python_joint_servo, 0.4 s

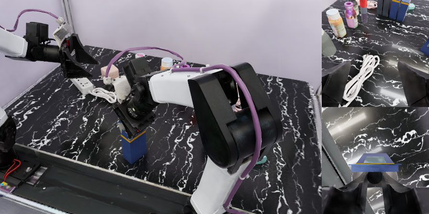R joints 52 81 53 -27 -10 -14, 184 -24 104, 20 55 -81, 94 -34 0, 23. L joints 12 87 44 14 78 27, 347 217 177, 38 -92 -10, -92 -39 3, 86. Camera -305 -324 651, 72 31 -63, 40 -92 0
right.servo_j([0.913, 1.418, 0.924, -0.474, -0.180, -0.243])
right.gripper.move(0.023)
left.servo_j([0.209, 1.525, 0.768, 0.249, 1.370, 0.469])
left.gripper.move(0.086)

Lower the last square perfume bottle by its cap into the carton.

right.servo_j([0.910, 1.445, 0.930, -0.471, -0.187, -0.253])
right.gripper.move(0.038)
